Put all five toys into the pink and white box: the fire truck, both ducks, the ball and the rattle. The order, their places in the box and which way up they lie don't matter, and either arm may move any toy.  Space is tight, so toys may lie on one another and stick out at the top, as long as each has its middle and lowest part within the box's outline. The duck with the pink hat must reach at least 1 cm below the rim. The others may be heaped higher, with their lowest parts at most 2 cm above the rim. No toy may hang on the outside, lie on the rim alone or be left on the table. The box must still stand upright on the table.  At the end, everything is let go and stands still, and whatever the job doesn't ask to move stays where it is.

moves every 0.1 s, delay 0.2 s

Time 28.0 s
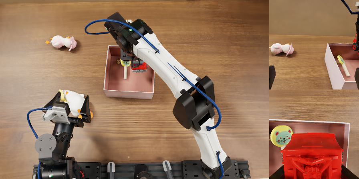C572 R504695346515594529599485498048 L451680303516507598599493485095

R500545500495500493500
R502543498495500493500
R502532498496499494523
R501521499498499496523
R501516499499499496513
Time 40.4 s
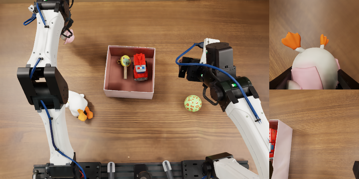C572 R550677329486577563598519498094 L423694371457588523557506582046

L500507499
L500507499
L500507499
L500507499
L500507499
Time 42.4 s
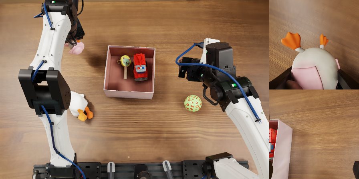C572 R550677329486577563598519498094 L437696362472595517589519541046

L528482481494530494500
L529483481494530494500
L530483481494530493500
L530483481495530493500
L529484481495530492500
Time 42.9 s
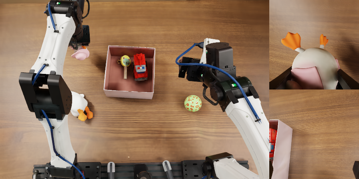C572 R550677329486577563598519498094 L446694357483597514598517507046

L529484480495530492500
L530484480496530492500
L530484480497530491500
L531484479497530491500
L530484479497530491500
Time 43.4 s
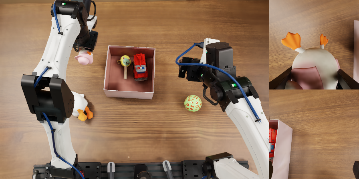C572 R550677329486577563598519498094 L455693352492599510596510473046

L530484479497530490500
L531485479498531490500
L531485479498530489500
L531485478499530489500
L531485478499530488500
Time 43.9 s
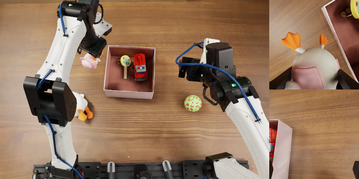C572 R550677329486577563598519498094 L465691346502600505582501442046

L531486477499530488500
L531486477500530488500
L531487477500530487500
L531488477500530487500
L531489476500530486500
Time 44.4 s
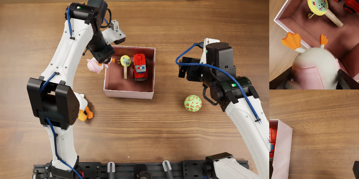C572 R550677329486577563598519498094 L475691340512599499557493418046

L531491476500530486500
L531493476501529485500
L531495477502529485500
L529499479502529484500
L527501482503529483500
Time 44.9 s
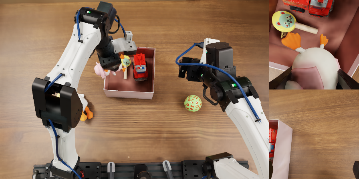C572 R550677329486577563598519498094 L484693334520597491526485404046

L523505484503528483500
L520509486503528483500
L518517488503524485500
L516526489502519486500
L513532489500513490500
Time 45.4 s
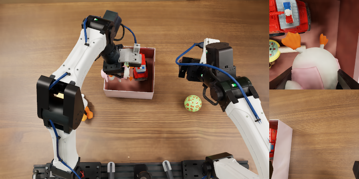C572 R550677329486577563598519498094 L490699330529594485493487401046

L511536489498509492500
L505533489496505495500
L503529490496504496500
L502519491496503497521
L502510492496502497521
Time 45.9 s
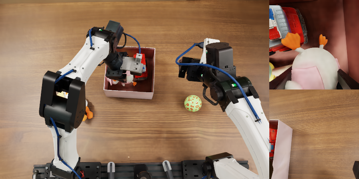C572 R550677329486577563598519498094 L493711329535593485480492402046

L503502494498502496512
L503501494498501496500
L503501494498501496500
L503501494498501496500
L502485495499500496500
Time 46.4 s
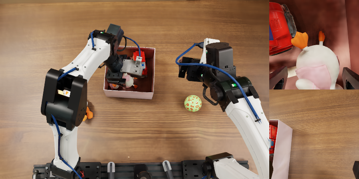C572 R550677329486577563598519498094 L493715328534592483479490403066

L501469497
L496449498502494499500
L492429504507490500500
L489424508510487500529
L484430509511486500529
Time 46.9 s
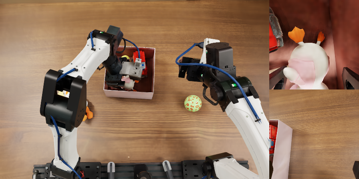C572 R550677329486577563598519498094 L493710324534591477479483404066

L486455508507489501514
L490474507505492501500
L495485507504495501500
L496486505503496501500
L496486505503496500500
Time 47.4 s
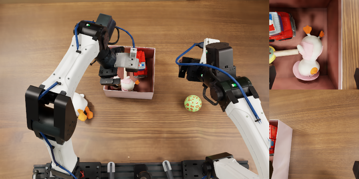C572 R550677329486577563598519498094 L490693324536592487489490401094

L496486506504497500500
L497487505504497500500
L498489504503498500500
L499493502
L499498501
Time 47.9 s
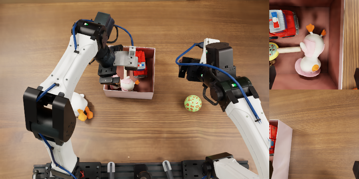C572 R550677329486577563598519498094 L489691325536593490492492401094

hold
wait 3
R501503497498497497500 L489500499502495501500
R501506494495494494500 L477498498503490501500
R502510491491491490500 L464498494504485502500
R502508492491489488500 L458501492504482503500
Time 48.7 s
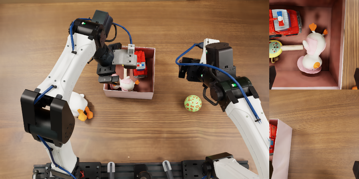C572 R551678328487578561598518499094 L487689326536593493496494400094

R501499498495490491500 L467505491501485503500
R501493501497489491500 L467507491500485503500
R502494500496487490500 L464508492501483503500
R502495501496489491500 L468508492501485503500
R502497500496488490500 L466505492501484503500
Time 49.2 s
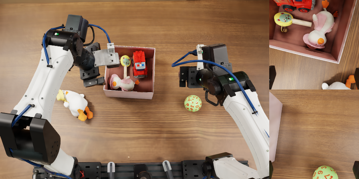C572 R552685322490589545599507508094 L472685325534594509517503402094

R502498499495487490500 L465506491502483503500
R502496500496488491500 L469508492501485503500
R501497501496487491500 L468508492501485503500
R501498499494485491500 L465508492501483503500
R500497501496487492500 L469509492500485502500
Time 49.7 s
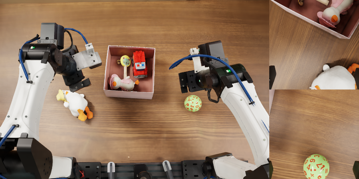C572 R553689318494595532598498522094 L457683324528593522539510408094

R501498500495486492500 L468508492501484502500
R501499499494485491500 L465508492501483502500
R501498501495487493500 L470509492500486502500
R501499501495486493500 L469508492501485502500
R501500499493485493500 L466509492502483502500
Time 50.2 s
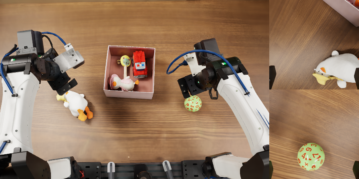C572 R554692314499598518592494538094 L443682322519592533558517420094

R500499500495487494500 L471509492500485502500
R500501500494485494500 L469509492500485502500
R501501498492484494500 L466509492501483502500
R501500501494486495500 L471510492501485501500
R501501501493485495500 L470509492501484501500
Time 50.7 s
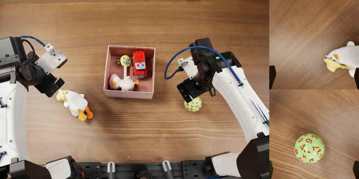C572 R555695311504600505585494552094 L429680321508591542573523436094

R501501499492484495500 L466509492502483501500
R500500501494486496500 L471510492501485501500
R500500501495487497500 L471510491501485501500
R501500501495488497500 L467509492502483501500
R500499502496490498500 L472510492500485501500
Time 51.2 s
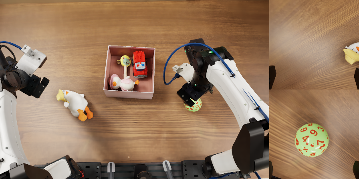C572 R556699307510599491575498566094 L415678319495587548584530455094

R499497505498492498500 L471511492501484501500
R498494507501495499500 L467510493502482501500
R498494508502496499500 L472511492501485500500
R499494507502497499500 L471511491501484500500
R499494507502497499500 L467511492502483501500
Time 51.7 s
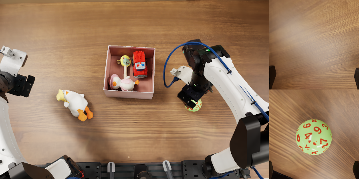C572 R557700306512598486570502571094 L401676318481583552591535477094

R499496505 L472513492501485500500
R499498503 L475516492499486499500
L477517494499487498500
L476518494499487499500
L479516495500488499500
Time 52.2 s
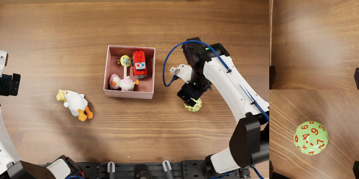C572 R556699307513598488568500573094 L389674316468579553592539497094

L486516496499492499500
L489518496498493498500
L490519497497494498500
L489519498498494498500
L489517498498494498500
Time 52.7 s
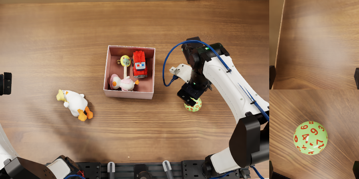C572 R556699307514598488568500573094 L382673315461576552591541509094

L489516497498494498500
L489516498498494499500
L490514499499495499500
L493514499498496499500
L496515499497497498500
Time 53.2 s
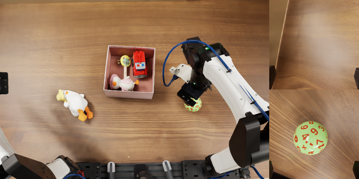C572 R556699307514598488568500574094 L379673314458575550590541515094

L497515500497498498500
L497515500497499499500
L497514500
L498512500
L500510499
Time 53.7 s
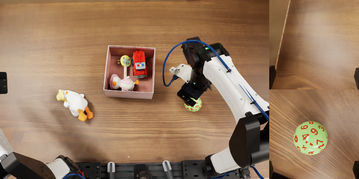C572 R556699307514598488568500574094 L377674314457575549590540517094

L501508499
L502506499
L501504499
hold
hold
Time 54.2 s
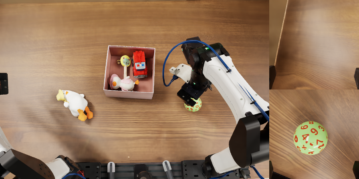C572 R556699307514598488568500574094 L377677314457577547590540517094

hold
R501515496
R501529493
R504542488
R506546484497500500500
R507543485497500499500
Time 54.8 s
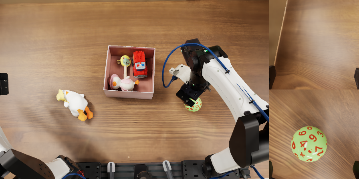C572 R556703308513599490568498574094 L377677314457577547590540517094

R508538485496501499500
R508530487497501499494
R508525489497500500494
R507517490498500500488
R506511491497500500488
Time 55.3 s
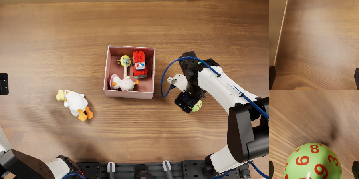C572 R557717305513599490568499574090 L377677314457577547590540517094

R506507492498501500488
R506507493498501500488
R506506493498501500488
R506506493498501500488
R504505494498501500488
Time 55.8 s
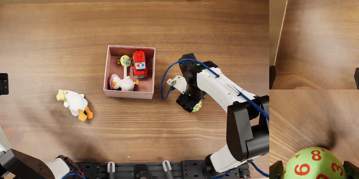C572 R557719305513599489567499574068 L377677314457577547590540517094

R503504494499501500488
R502503495499501499488
R502502495499501499488
R502502496499501499494
R502502496499500499494
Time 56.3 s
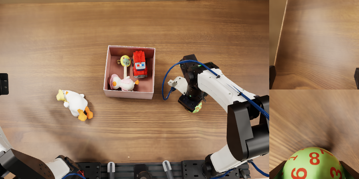C572 R558720304513599489567499574057 L377677314457577547590540517094

R501487496499500500494
R501473496500500500504
R495452501505497502500
R488436514513494505500
R480432526519493508500
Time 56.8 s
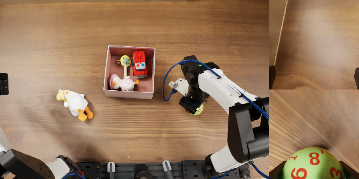C572 R559717300514598484567502574057 L377677314457577547590540517094

R477438525518492508500
R481459516512494505500
R486475510507496504500
R490484507505498503500
R491485507505498503500
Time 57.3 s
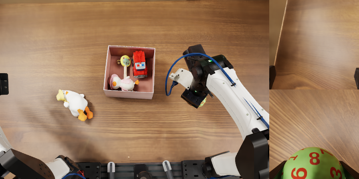C572 R556700305510599498563495577057 L377677314457577547590540517094

R491485507505498503500
R491485507505498503500
R492487506505498503500
R495491503503499502500
R498496501
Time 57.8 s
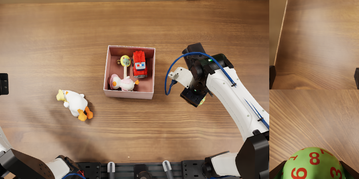C572 R554697306509600500562494578057 L377677314457577547590540517094

hold
hold
hold
R487496507501497503500
R473493514501493505500
R475495513500494505500
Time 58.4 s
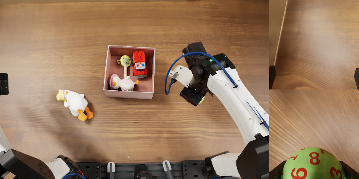C572 R553695307507600502561494579057 L377677314457577547590540517094

R473500512498493505500
R470501513497492506500
R463498517498490507500
R472500512498492506500
R471502512498492506500
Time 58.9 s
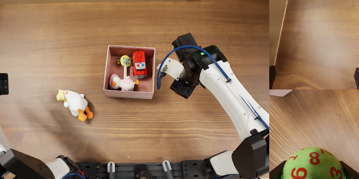C572 R541690313499600507553495585057 L377677314457577547590540517094

R468502515498491506500
R461501518498489507500
R471504512497492506500
R471505512497491506500
R468505514498490506500
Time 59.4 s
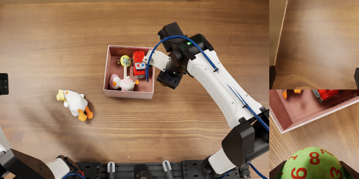C572 R527687320488599508542497591057 L377677314457577547590540517094

R461505518498489507500
R470508512497491505500
R470510513497491506500
R467512515498490507500
R460513518499488507500
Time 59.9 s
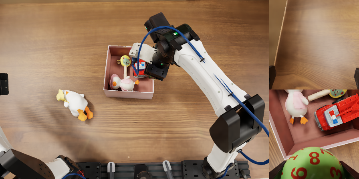C572 R515685327479597507531500595057 L377677314457577547590540517094

R469514512498491505500
R470519513498491506500
R468523516499490507500
R462527520500488508500
R471526512498490506500
